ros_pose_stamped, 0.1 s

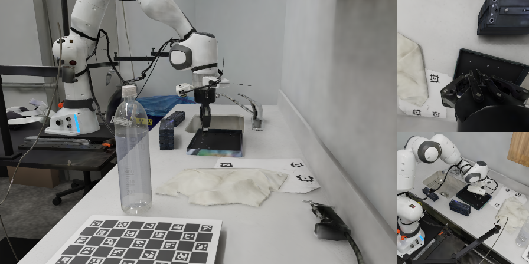R 542 -171 65, -1 0 -100, -18 98 0, 18. Camera 635 -1264 387, -10 95 -28, 99 11 -1
pose: {position: {x: 0.5415, y: -0.1712, z: 0.0645}, orientation: {x: 0.091, y: -0.996, z: 0.001, w: 0.003}}
gripper: {position: 0.0175}

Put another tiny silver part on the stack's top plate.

pose: {position: {x: 0.5563, y: -0.1737, z: 0.0410}, orientation: {x: 0.090, y: -0.996, z: 0.000, w: 0.003}}
